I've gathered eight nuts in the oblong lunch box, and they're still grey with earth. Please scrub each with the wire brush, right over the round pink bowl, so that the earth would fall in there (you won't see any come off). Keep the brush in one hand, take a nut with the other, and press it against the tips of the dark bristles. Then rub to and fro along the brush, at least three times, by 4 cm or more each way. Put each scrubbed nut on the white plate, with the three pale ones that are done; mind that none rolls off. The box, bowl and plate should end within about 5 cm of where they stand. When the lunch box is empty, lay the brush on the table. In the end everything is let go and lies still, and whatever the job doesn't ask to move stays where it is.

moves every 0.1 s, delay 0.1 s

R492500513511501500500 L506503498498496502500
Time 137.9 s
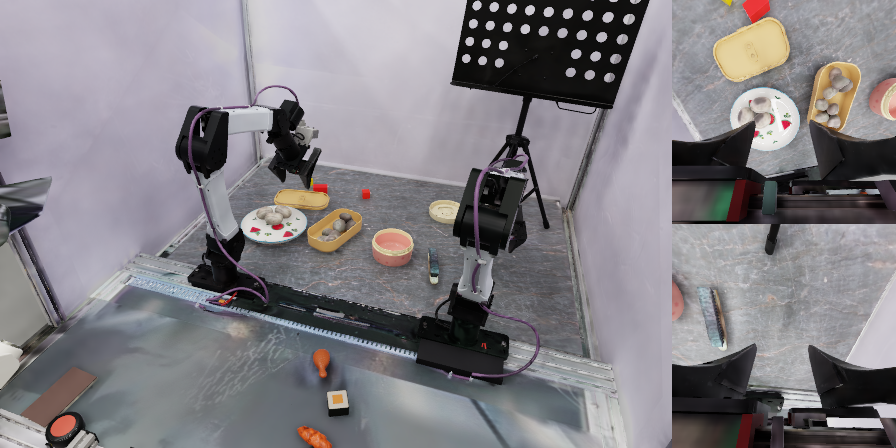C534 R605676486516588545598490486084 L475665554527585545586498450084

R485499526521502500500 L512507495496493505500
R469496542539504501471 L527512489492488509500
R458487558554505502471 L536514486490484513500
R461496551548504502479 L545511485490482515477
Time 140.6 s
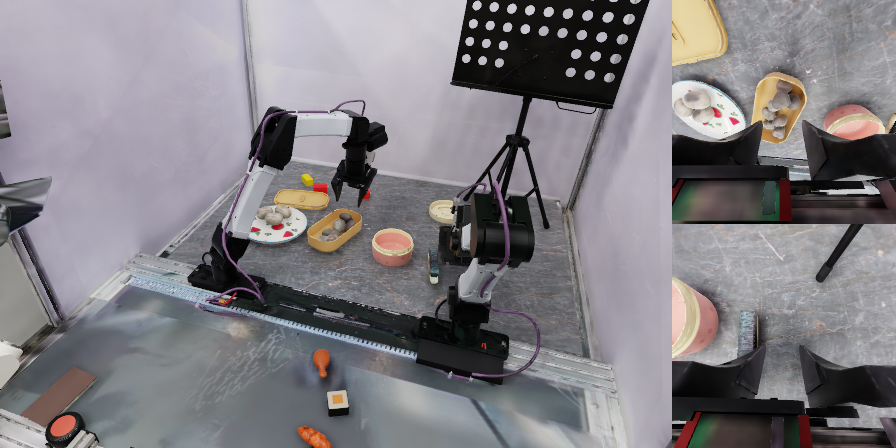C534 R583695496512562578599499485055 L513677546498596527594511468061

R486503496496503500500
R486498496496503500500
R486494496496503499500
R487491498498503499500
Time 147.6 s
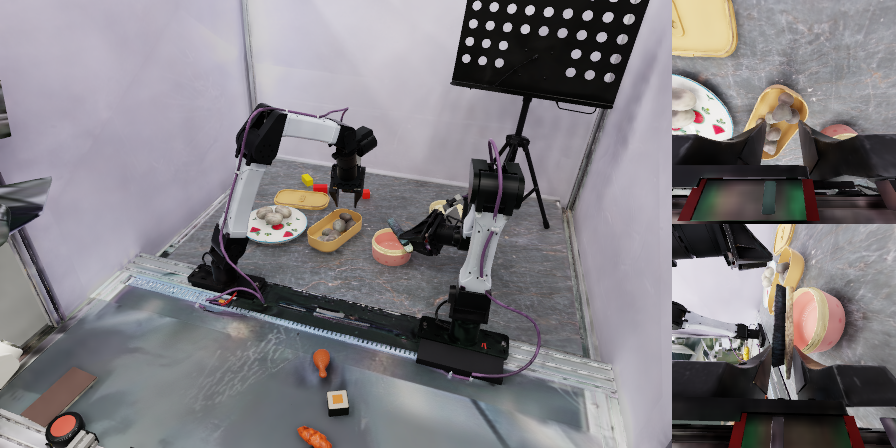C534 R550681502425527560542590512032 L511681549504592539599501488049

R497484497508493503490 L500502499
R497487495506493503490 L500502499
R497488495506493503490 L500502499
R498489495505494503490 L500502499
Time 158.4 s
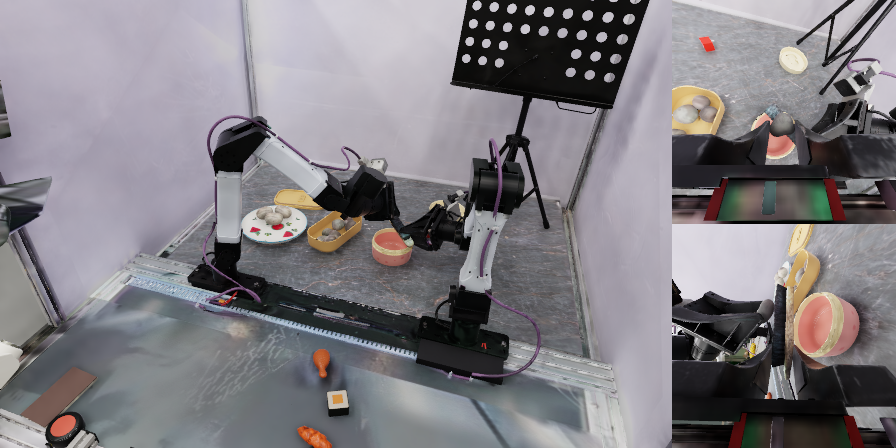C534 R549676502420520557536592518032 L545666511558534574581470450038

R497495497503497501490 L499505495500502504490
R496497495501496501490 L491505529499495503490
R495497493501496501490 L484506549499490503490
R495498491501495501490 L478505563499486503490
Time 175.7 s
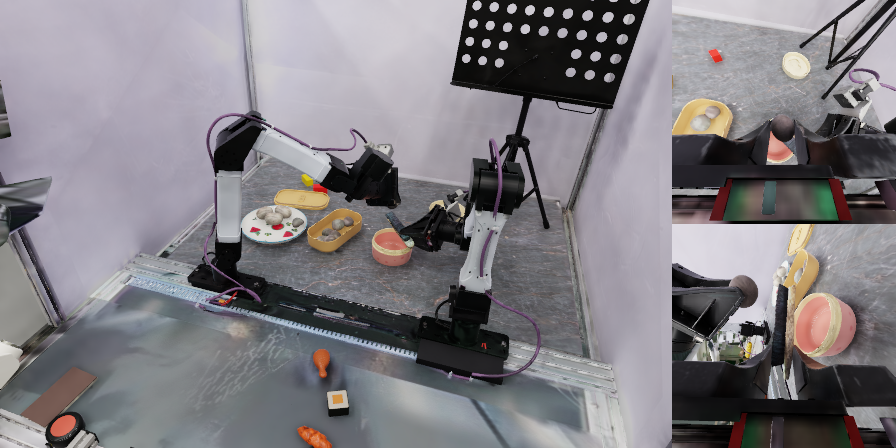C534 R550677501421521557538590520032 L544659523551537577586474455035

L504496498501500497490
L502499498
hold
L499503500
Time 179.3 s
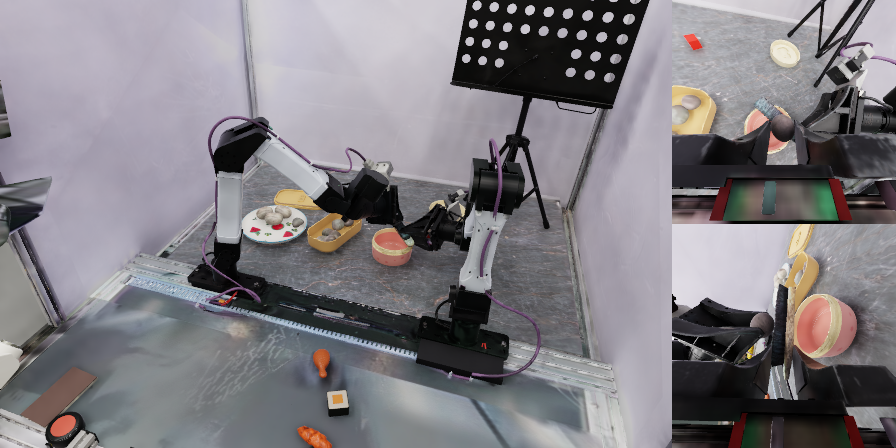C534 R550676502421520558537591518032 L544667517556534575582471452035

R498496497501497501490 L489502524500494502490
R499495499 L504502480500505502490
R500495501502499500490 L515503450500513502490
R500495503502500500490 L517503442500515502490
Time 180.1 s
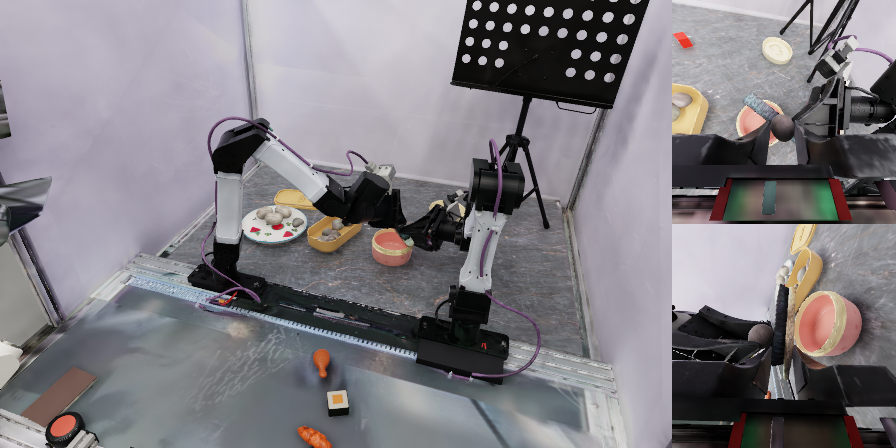C534 R549676501420519557535592519032 L546666509561534571579471446035

R497498496500497501490 L475504565499483503490
R497497497500497501490 L480504545500488503490
R498496499501498501490 L489504519500495504490
R499496501 L504504478500505503490
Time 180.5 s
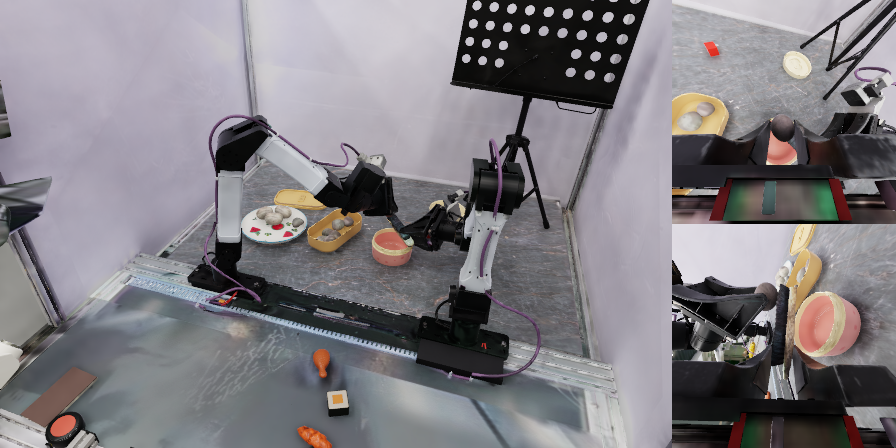C534 R549676501420519556535592519032 L541666525552534579585469457035

R500496503502500500490 L514504451500512503490
R501495504 L516504443500514503490
R501494505503501499490 L514505447499514503490
R500496502502500500490 L499505492499503503490
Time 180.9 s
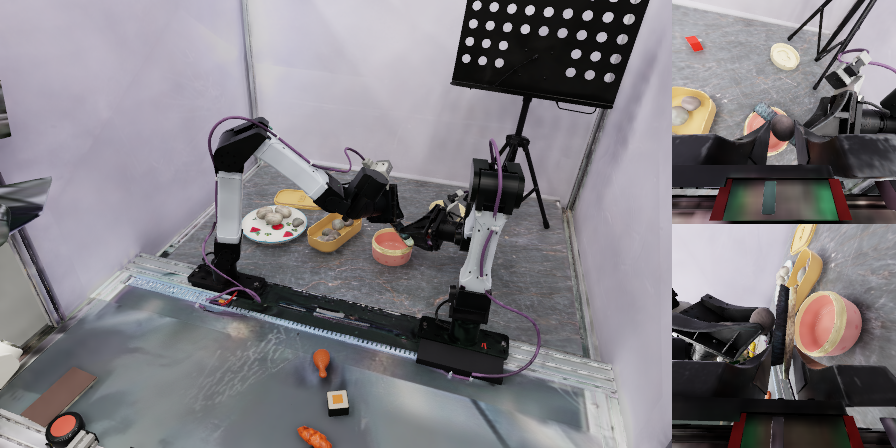C534 R549676501420519556535592519032 L547666508562533571579470446035

R499497499501498500490 L488505531499493503490
R498498498500498501490 L481505552499488503490
R497499496500497501490 L474505565499484503490
R498497498 L480505544499488504490
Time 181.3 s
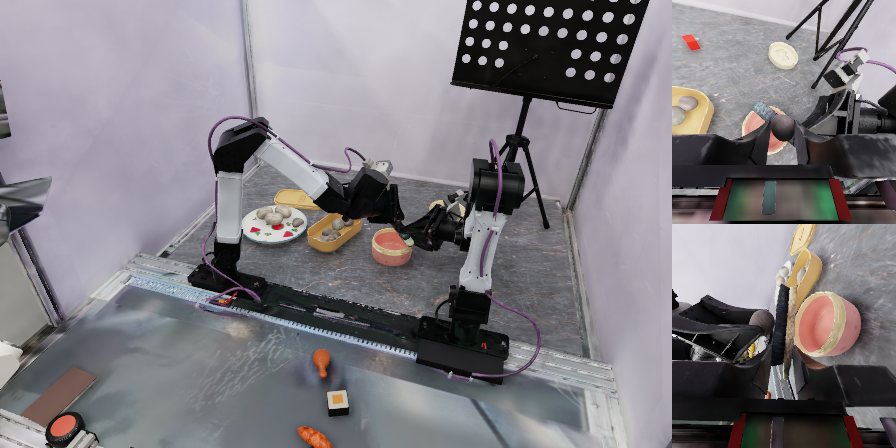C534 R549676501420519557535592519032 L544666519556533576583469453035

R499496500501499501490 L489505518499495504490
R500496503 L505505476500506504490
R501496504502501500490 L515504449500513503490
R501495505503501499490 L517504442500515503490
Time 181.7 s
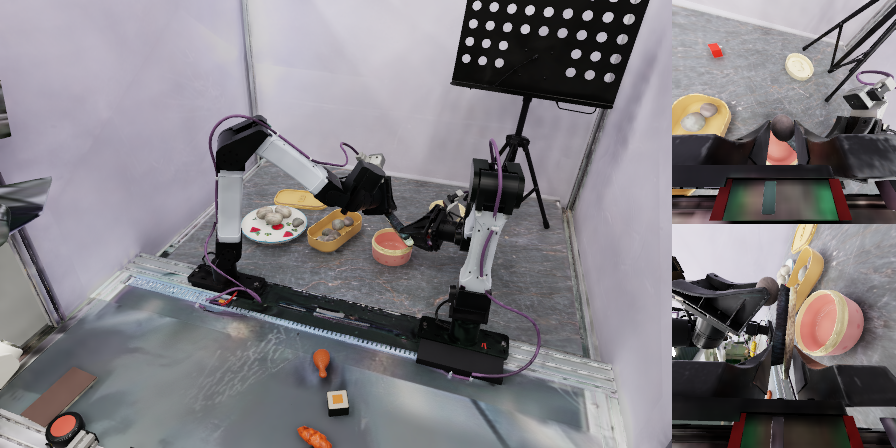C534 R549676500419519556534592518032 L542666521553533578584470455035

R501495506504501499490 L514505446499515503490
R500496503502500499490 L500506490499504503490
R499497500501499500490 L489505528499494503490
R498498499500498500490 L480506552499487503490
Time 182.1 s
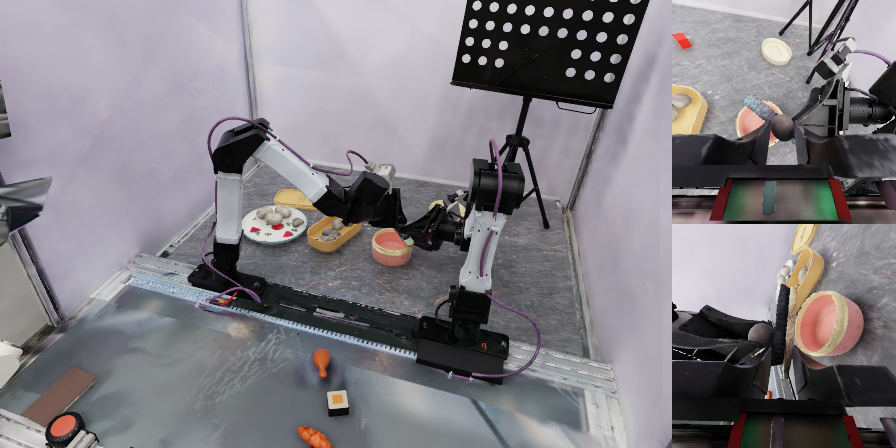C534 R549676501420519556535592519032 L547666509562533571578470446035

R497499496500497501490 L474505566499483503490
R498497498 L479505546499488504490
R499496501501499500490 L489505517499495504490
R500497503 L505505475499506503490
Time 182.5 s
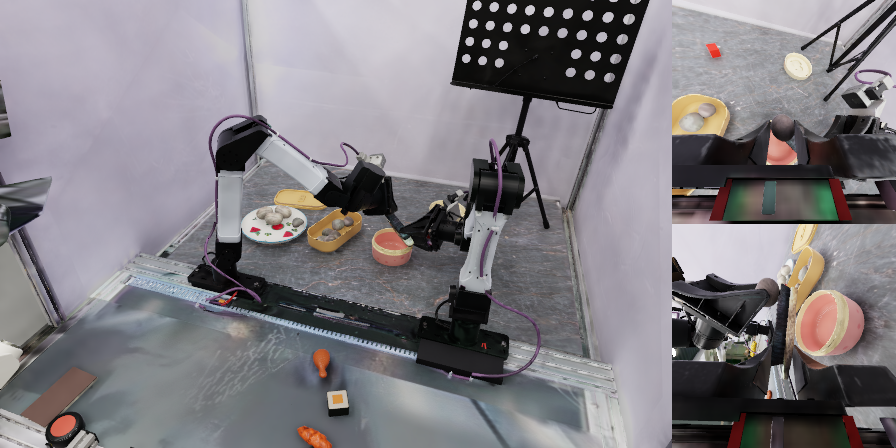C534 R549675500419518556534592519032 L541666525551534579586470458035

R501496505502501499490 L516504448500513503490
R501495506503501499490 L517504442500515503490
R502494507504502499490 L514505448499514503490
R501495504503500499490 L500505493499503503490
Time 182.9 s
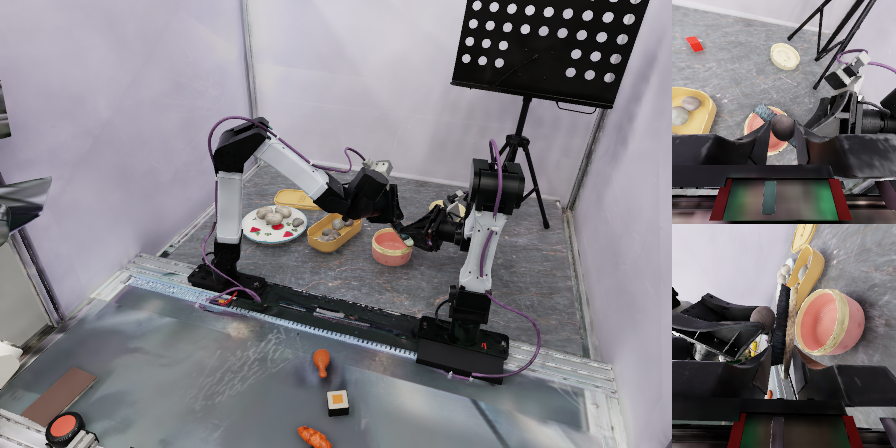C534 R549675500419519556534592519032 L547666508562533571579471446035

R499497501501499500490 L489505528499493503490
R498498499501498500490 L480505552499487503490
R497498497500497501490 L473505567499483503490
R500501500501499498490 L474500548499487504490
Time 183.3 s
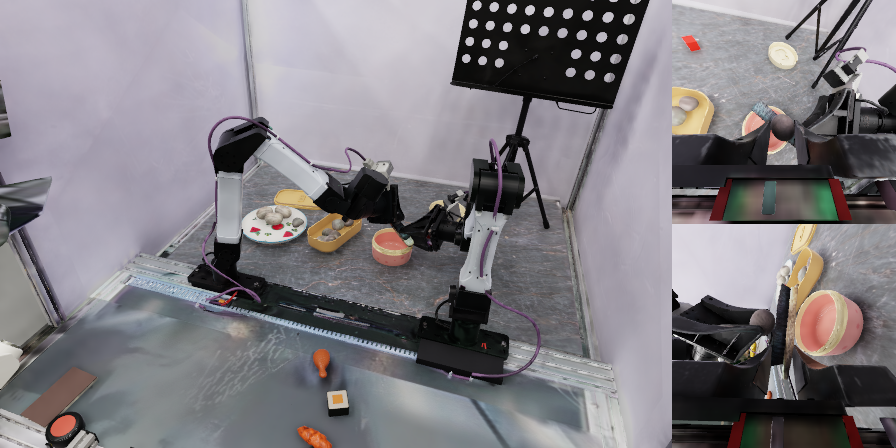C534 R549676500419519556534592518032 L543666519555533576583470453035

R503506504503501495490 L477496523499493506490
R503506505502502495490 L467495500488503514490
R503505506502502496490 L452492492478509520490
R503503506502502496490 L431493491470513521490
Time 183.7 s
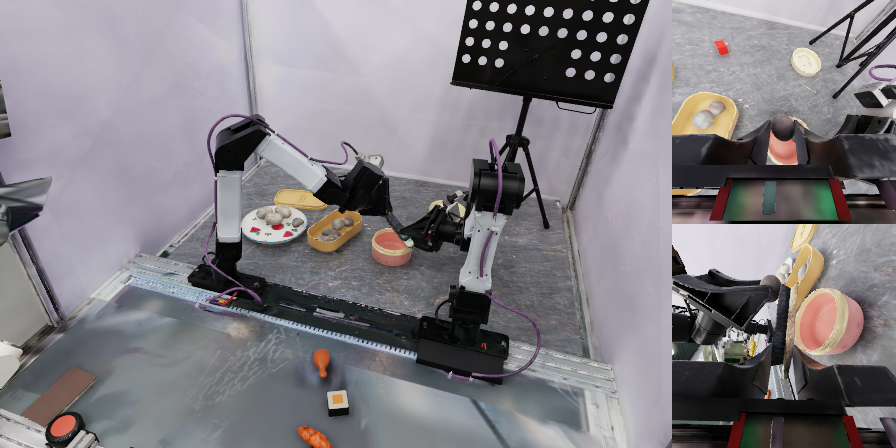C534 R549676500419519555535592520032 L535669524549545575587478456035

R503503506502502497490 L419494494466514517490
R503503506501503497490 L408505490464515517490
R503503506501503497490 L403517482463518519490
R502502506501502498490 L399526475462521522490
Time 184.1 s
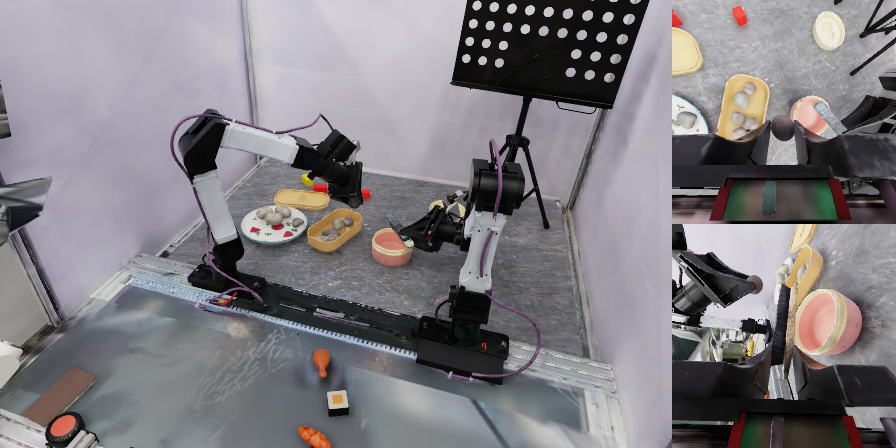C534 R549677500420520556537591520032 L511665529547569555587474458035

R502501504 L398526472462522521490
R501500503 L400519475464522519490
R500500502 L403510479467521516490
L423501496478513511490
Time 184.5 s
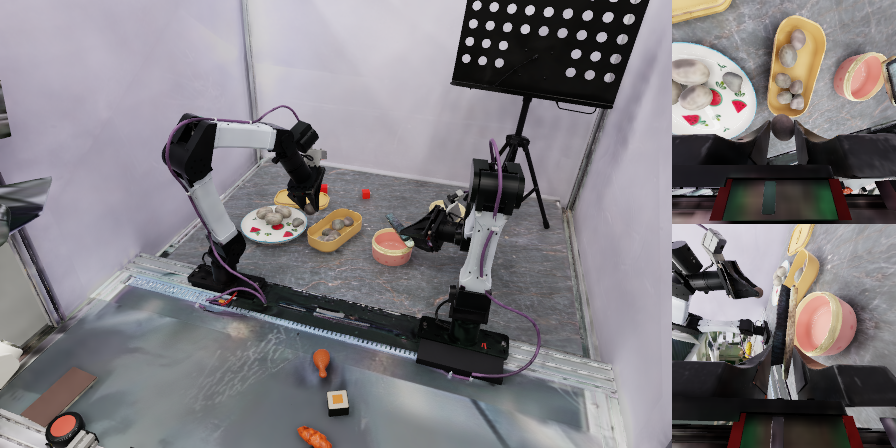C534 R550677501421520557538590521032 L479674528533591524588479459035

L444495514489506507490
L470493512495505504490
L487492504498505501490
L497490497498505499490
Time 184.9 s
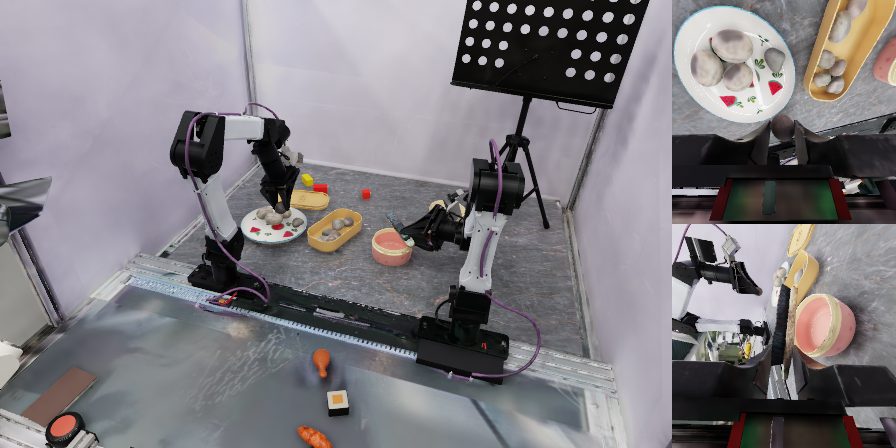C534 R550677501421520558538590521032 L465675533527595515589481459035

L499490495498503499490
L501490495498503498490
L501490496498502498490
L501491497
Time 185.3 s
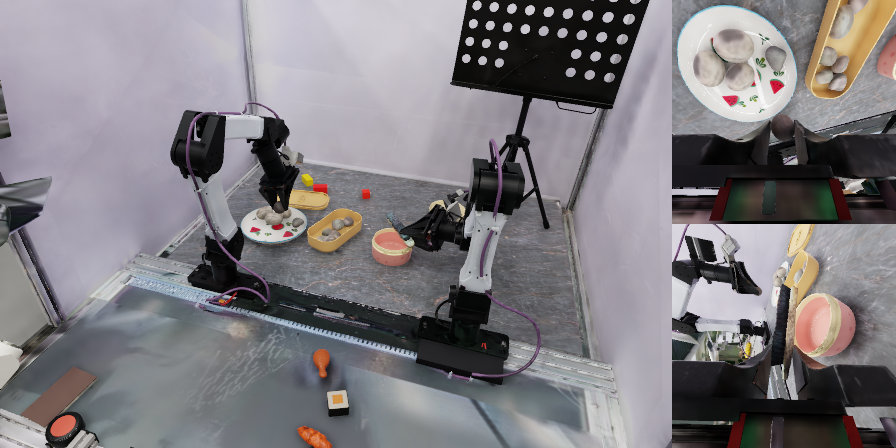C534 R550677501421521557538590521032 L465674533527595514588481456035

L500494497
L499497497
L499499499
hold
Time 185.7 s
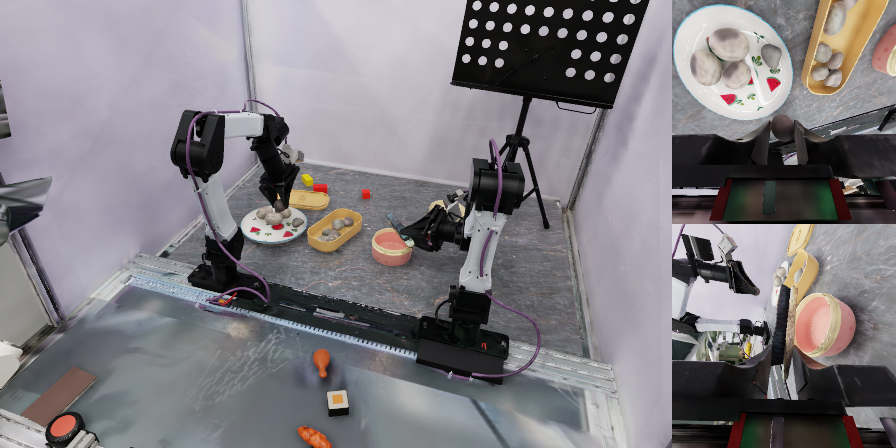C534 R550677501421521557538590520032 L465673531529595512587479456035

hold
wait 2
L489504507500495502490
L478508513498490504490
L458515525496480507490
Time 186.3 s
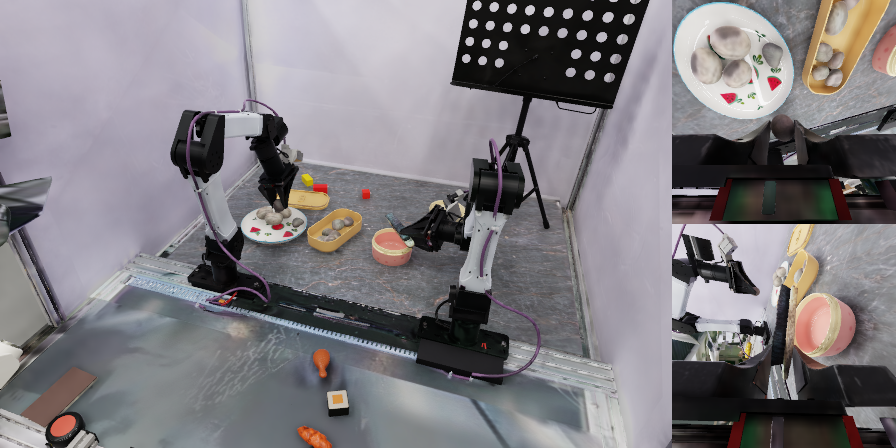C534 R550677501421521557538590520032 L463672533528595513589479460035

L444522532493474511490
L435528536492470513490
L433530536492468514490
L453534532496476511490
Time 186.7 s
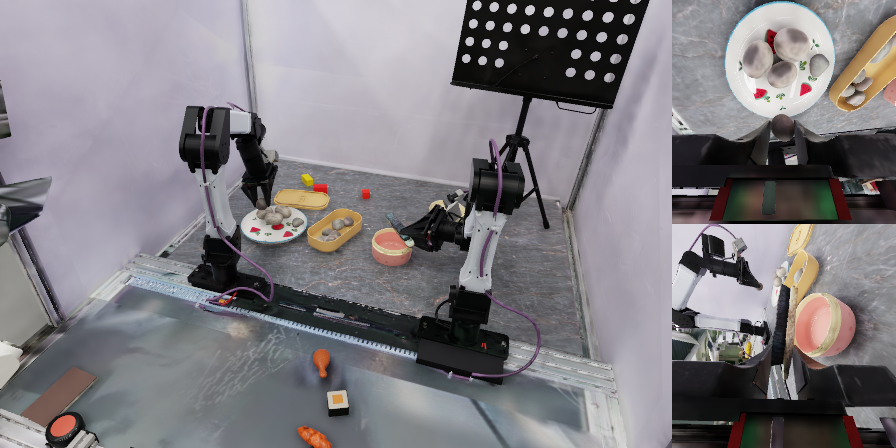C534 R550677501421520557538590521032 L445679543517598511598485488035

L472538529500484507490
L491538519502492504490
L499537511503496503490
L502536500500498502490
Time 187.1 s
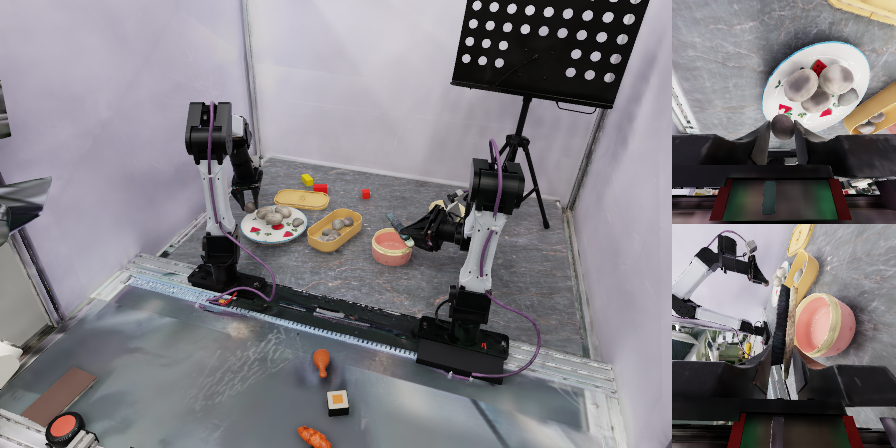C534 R550677501421520557538590521032 L438688550512598513599488500035

L503534494497498502490
L501527494496498502490
L501520494497498502490
L501514493497499502490
